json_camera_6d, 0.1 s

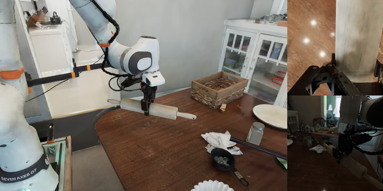R 25 74 855, 1 87 49, 35 -46 81, 58. Camera 573, -1 -88 -48
{"arm": {"position": [0.025, 0.074, 0.855], "rotation": [-0.936, -0.166, 0.310, 0.351, -0.462, 0.814], "gripper": 0.058}}

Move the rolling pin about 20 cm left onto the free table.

{"arm": {"position": [0.031, 0.074, 0.904], "rotation": [-0.974, -0.100, 0.205, 0.228, -0.465, 0.855], "gripper": 0.017}}
